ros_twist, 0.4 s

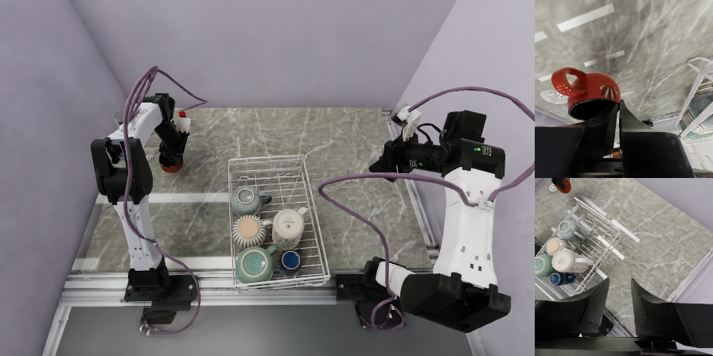R 261 -287 299, 60 56 -58, 65 -76 -6, 41. L 402 301 89, 3 -14 -99, -26 -96 12, 7. Camera -119 10 854, 51 -2 -86, -1 -100 1

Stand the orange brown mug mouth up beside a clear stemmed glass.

right_twist: {linear: {x: -0.001, y: -0.002, z: -0.001}, angular: {x: -0.01, y: 0.00, z: 0.01}}
right_gripper: {position: 0.041}
left_twist: {linear: {x: -0.001, y: -0.001, z: -0.001}, angular: {x: 0.00, y: 0.00, z: 0.00}}
left_gripper: {position: 0.000}
